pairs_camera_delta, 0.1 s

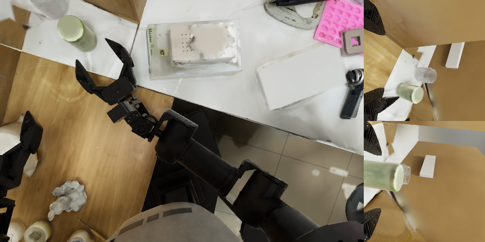R -243 -195 584, -56 -82 -11, 83 -55 -11, 92. L -373 -17 474, -19 -84 51, 98 -19 4, 92. Camera 710, 7 8 -99

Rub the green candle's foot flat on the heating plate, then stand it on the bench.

R: position x=-9 y=+2 z=+25 rotation rx=-5.1 ry=-3.3 rz=-4.3
